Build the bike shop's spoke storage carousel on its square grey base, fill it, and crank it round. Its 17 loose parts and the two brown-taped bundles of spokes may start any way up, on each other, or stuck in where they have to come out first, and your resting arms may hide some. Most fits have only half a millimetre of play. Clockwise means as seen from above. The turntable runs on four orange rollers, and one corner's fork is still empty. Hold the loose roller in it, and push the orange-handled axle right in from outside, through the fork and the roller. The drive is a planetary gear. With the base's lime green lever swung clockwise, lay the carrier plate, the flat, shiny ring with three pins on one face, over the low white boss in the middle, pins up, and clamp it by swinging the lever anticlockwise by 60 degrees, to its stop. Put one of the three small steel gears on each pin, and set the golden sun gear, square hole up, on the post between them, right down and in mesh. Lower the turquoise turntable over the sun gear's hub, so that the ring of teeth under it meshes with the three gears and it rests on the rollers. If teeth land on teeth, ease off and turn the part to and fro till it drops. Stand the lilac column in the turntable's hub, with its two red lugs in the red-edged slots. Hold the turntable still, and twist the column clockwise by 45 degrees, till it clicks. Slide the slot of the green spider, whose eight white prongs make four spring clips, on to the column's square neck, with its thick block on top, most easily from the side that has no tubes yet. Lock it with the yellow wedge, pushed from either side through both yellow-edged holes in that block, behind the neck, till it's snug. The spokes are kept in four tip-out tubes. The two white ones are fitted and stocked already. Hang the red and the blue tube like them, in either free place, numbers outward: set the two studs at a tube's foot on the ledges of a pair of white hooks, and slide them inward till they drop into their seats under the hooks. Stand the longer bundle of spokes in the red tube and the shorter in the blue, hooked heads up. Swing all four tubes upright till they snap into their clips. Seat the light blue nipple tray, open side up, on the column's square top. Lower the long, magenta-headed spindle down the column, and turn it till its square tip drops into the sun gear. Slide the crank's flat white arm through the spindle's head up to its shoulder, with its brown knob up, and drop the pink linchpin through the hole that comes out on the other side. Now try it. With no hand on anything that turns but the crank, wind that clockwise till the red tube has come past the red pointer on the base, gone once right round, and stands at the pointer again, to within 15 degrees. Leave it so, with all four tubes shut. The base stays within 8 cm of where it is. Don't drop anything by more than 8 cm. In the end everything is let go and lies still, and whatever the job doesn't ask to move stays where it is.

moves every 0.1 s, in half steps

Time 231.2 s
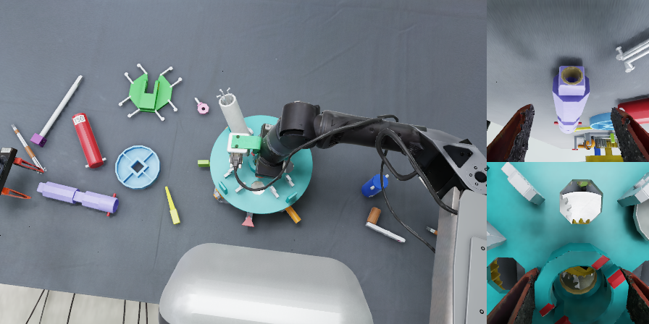C575 R511731314475597501513503599055 L384744304556582486524500597056

R493484509
R493482509
R495482509
R495480511
